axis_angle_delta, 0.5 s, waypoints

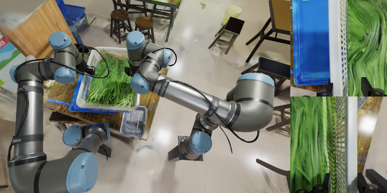R 332 11 1059, 13 -1 -99, 0 -100 1, 44. L 332 308 1058, 20 0 -98, 0 -100 0, 44. Camera -162 -49 1755, 47 1 -88, 5 -100 1

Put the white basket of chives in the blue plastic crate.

right position: 9.9 13.2 -10.9; rotation: 0.60 0.19 -0.78 0.8; gripper: 0.4
left position: 10.1 13.2 -11.0; rotation: 0.63 -0.74 -0.25 0.2; gripper: 0.4
